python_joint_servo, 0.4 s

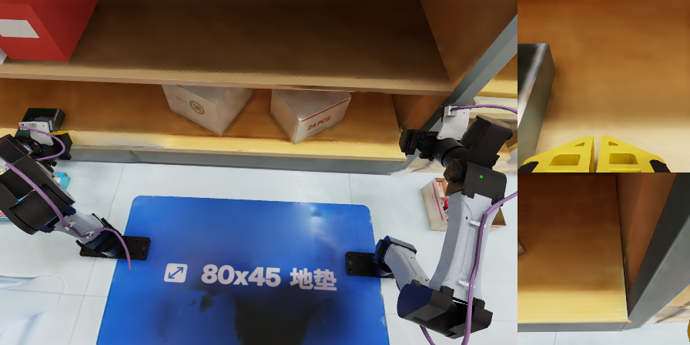R joints -18 51 63 -46 -16 -11, 272 -442 312, 85 1 -53, 2 -100 2, 93. L joints 52 81 33 18 48 22, 309 600 148, 94 0 -33, 1 -100 1, 0. Camera -195 -33 914, 47 2 -88, 7 -100 2
right.servo_j([-0.314, 0.882, 1.106, -0.808, -0.272, -0.195])
right.gripper.move(0.093)
left.servo_j([0.911, 1.419, 0.573, 0.322, 0.840, 0.390])
left.gripper.move(0.000)

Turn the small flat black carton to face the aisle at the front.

left.servo_j([0.992, 1.137, 0.614, -0.168, 0.845, 0.535])
left.gripper.move(0.017)
